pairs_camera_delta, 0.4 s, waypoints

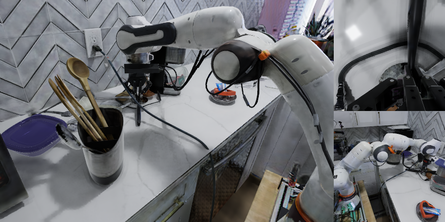R -134 -54 941, -3 91 41, -97 6 -22, 9. Camera 483, 6 -85 -53

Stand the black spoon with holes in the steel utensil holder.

position x=+3 y=-31 z=-18 rotation rx=+8.5 ry=-1.1 rz=+1.4 grip=-9
